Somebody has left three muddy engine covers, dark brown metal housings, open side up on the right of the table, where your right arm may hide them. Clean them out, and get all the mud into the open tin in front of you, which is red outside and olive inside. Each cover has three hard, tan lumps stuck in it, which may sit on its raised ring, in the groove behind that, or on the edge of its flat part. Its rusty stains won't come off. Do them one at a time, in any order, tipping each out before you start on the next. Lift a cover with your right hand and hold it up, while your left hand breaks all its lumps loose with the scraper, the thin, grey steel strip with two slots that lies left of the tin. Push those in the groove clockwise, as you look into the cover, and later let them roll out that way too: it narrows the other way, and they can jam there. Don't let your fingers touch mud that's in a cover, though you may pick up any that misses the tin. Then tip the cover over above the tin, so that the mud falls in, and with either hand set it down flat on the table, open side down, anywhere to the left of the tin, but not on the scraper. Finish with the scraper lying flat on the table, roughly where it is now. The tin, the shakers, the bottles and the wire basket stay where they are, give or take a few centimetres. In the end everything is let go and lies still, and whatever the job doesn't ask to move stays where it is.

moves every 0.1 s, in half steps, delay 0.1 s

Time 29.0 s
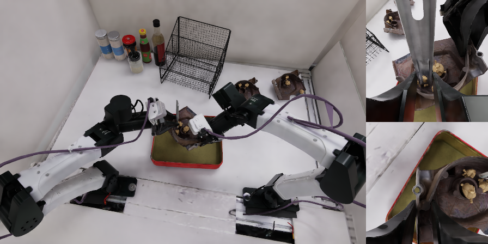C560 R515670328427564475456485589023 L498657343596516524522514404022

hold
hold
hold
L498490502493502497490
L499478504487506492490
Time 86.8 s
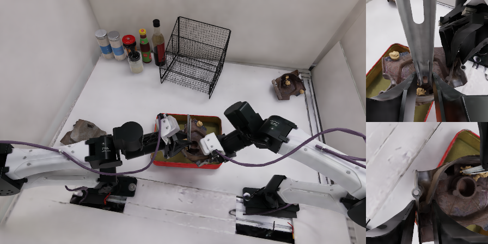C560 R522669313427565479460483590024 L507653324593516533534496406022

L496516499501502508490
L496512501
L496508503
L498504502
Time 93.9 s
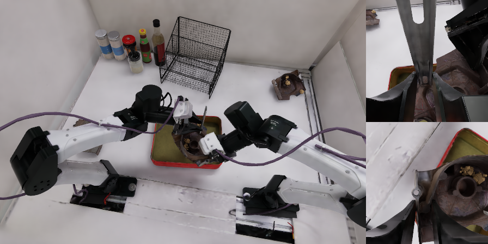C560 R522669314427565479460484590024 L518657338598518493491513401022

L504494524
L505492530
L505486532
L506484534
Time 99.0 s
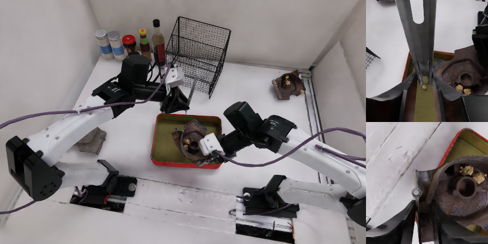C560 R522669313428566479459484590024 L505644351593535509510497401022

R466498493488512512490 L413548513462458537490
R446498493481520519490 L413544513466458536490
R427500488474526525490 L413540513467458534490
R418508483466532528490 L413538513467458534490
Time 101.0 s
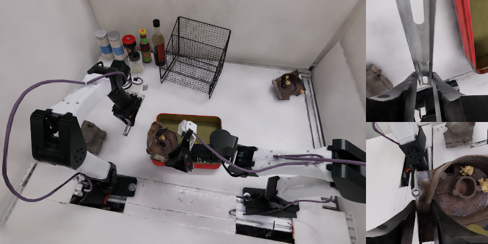C560 R487665311402517512517527595024 L451685356520598503589483458022

R502468548473544533490 L467594497467470542490
R509464551469542534490 L477590498474474537490
R511464553467540534490 L484584499479480530490
R515466554465538532490 L488568500489486520490
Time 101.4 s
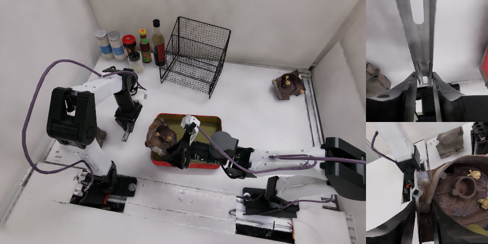C560 R485661315403510524526540588024 L448698356504599487595492471022

R515468554463538533490 L490554502494490515490
R520466559463536533490 L490538500498494511490
R522464561461536533490 L492528499497496509490
R529462562459530535490 L492520499497498509490
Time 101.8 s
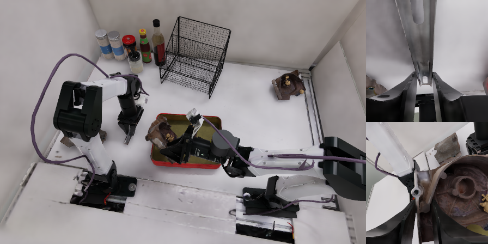C560 R485658320406506534531556577024 L447705357501599486597496475022

R535460563458526540490 L491516495495498509490
R541458562457518544490 L491512493493498507490
R546456557457512546490 L490512491493498507490
R546462547457506546490 L490510489491498508490
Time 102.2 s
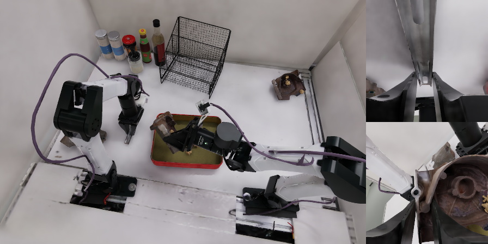C560 R488654330410503543531573561024 L448706358501599488597496475022

R544470535458502542490 L490510489493498507490
R536478520468500536490 L490508489493498507490
R531482515471500531490 L493504493495498505490
R529486513474500529490 L495500495
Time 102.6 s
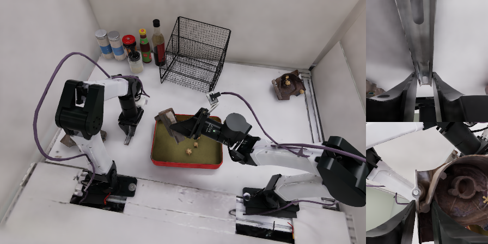C560 R493650336410497544521586547024 L447708357499599485597498475022

R529488515476502526490 L497498496
R529490517480504524490 L499498496
R526492512483506521490 L499496496
R526492512483506521490 L500498498
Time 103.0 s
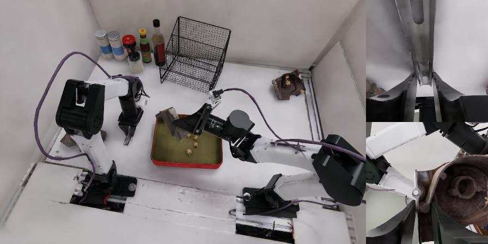C560 R495648339410495543513591539024 L446708357498599485597499476022

R526494512483506521490
R527496516483506519490
R524498512487508516490
R521498507490508514490
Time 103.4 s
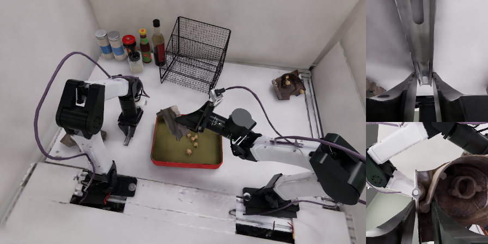C560 R496647340410493543508594533024 L446708356497599484597499476022

R519500503494508511490
R519502503496508511490
R519502503495508509490
R519502505495510509490
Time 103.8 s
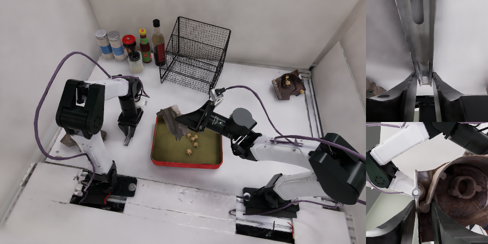C560 R497647340410492542506595531024 L446708356497599484597499476022

R515500506497508509490
R511492506499508508490
R508484509503508508490
R505486507503506506490
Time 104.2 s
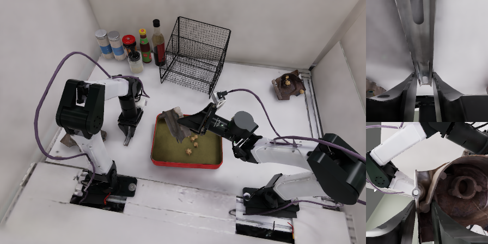C560 R498648340411491544505596529024 L446708356497599484597499476022

R503494504
hold
hold
R500504498
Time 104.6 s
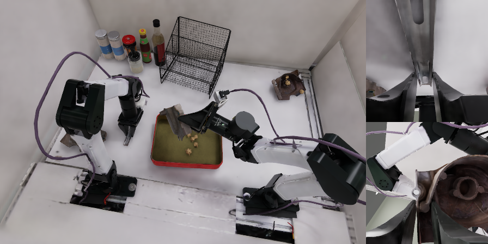C560 R499647341412489546503595530023 L446708356497599484597499476022

R500504498
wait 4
L500500500500500500524
L500500500500500500524
L500500500500500500522
hold
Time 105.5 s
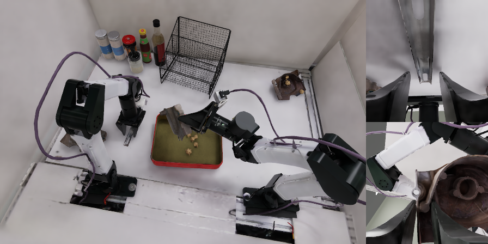C560 R499647341412489546503595530023 L446708357497599484597499476043

hold
hold
hold
hold
hold
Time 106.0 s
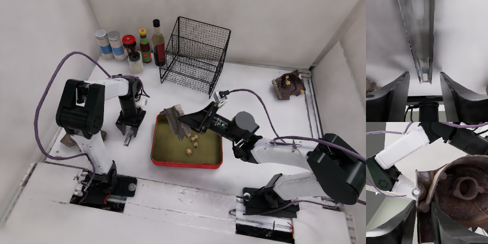C560 R499647341412489546504596529023 L446708357497599484597499476044

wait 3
R506490501499502504490 L500490500
R512484502497502507490 L500480498
R530466507492506515490 L502458500507494495506
R540450509490510522490 L502438498512490490506
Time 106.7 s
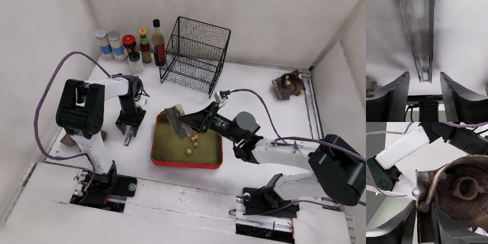C560 R500646341412488547503596529023 L446707357497599484597499476045

R547442512486510527490 L502418498521480480505
R547440512482510527490 L504404501530474471500
R537456514483510521490 L506402501532470464500
R524474512482508515490 L510406500530470460500
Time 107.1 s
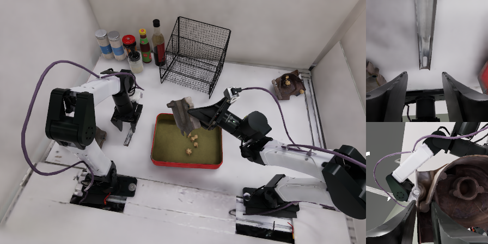C560 R507637342416479551493596527023 L446696357506600494598493483050

R510494511485506509490 L521412494527472457500
R504508513487504504490 L529414491527474453500
R500512514488504502490 L543414489528476451500
R500510514490504502490 L554414485528476449500
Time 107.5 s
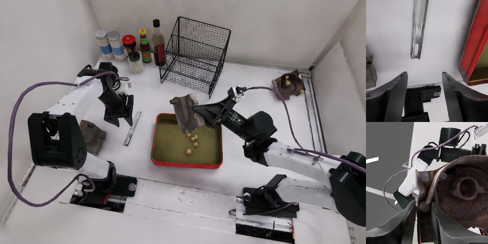C560 R509634342418477552488596524023 L446683357523597511597477495050

R500508512492504501490 L562416481527480445500
R500508512492504501490 L567420479523482443500
R500508512494504501490 L567424475520484440500
R498508511496504499490 L571424474518488440500
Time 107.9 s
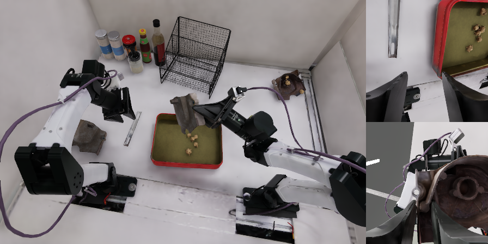C560 R509634342418477553488597522023 L453670355542586529590457499050

R497508509 L571422476520492438500
R499502504 L572416482522494437500
L554438493518498450500
R500496498 L554434495518500452500
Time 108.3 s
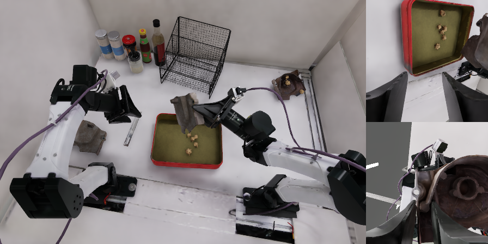C560 R509635344419479555489597520023 L461659350559571538577436500050

R500496498 L554430497518504450500
R500496498 L548440496517504457500
R500496498 L552430493521508454500
R500496498 L555424491520512452500
